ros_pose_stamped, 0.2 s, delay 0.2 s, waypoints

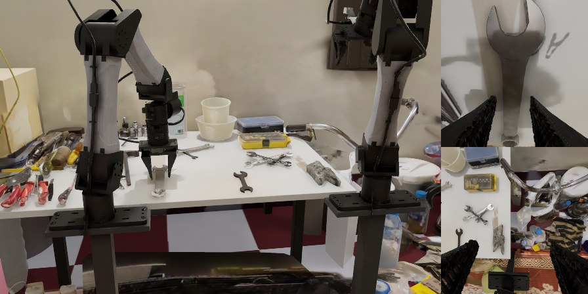R 272 -356 310, 44 2 -90, -2 -100 -3, 94. L 251 183 17, -3 -1 -100, 0 -100 1, 46. Camera -845 166 456, 94 -13 -32, -14 -99 0
right_pose: {position: {x: 0.2722, y: -0.3563, z: 0.3103}, orientation: {x: -0.975, y: 0.013, z: -0.223, w: 0.014}}
right_gripper: {position: 0.0940}
left_pose: {position: {x: 0.2507, y: 0.1829, z: 0.0171}, orientation: {x: 1.000, y: 0.001, z: -0.013, w: 0.003}}
left_gripper: {position: 0.0460}

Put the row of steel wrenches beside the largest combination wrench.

right_pose: {position: {x: 0.2721, y: -0.3561, z: 0.3104}, orientation: {x: -0.975, y: 0.013, z: -0.223, w: 0.014}}
left_pose: {position: {x: 0.2536, y: 0.1819, z: 0.0543}, orientation: {x: 0.999, y: -0.008, z: 0.025, w: 0.022}}
left_gripper: {position: 0.0377}
